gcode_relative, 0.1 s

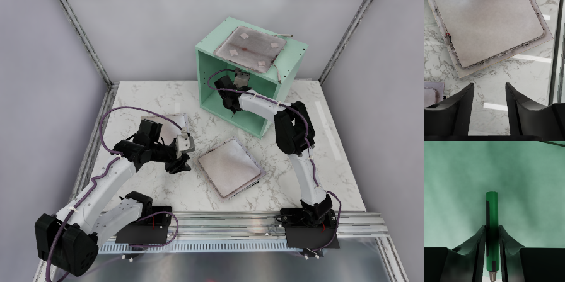R 503 -60 71, 72 -31 -62, -36 -93 4, 16. L 161 140 142, 14 -80 -58, -98 -18 1, 40. Camera -162 50 838, 51 1 -86, 2 -100 0

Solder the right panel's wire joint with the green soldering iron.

T1 G91 G1 X0.7 Y0.7 Z1.3 A0.3 B-0.4 C-0.1 S0.0
T2 G91 G1 X0.0 Y0.0 Z0.0 A0.0 B0.0 C0.0 S39.2
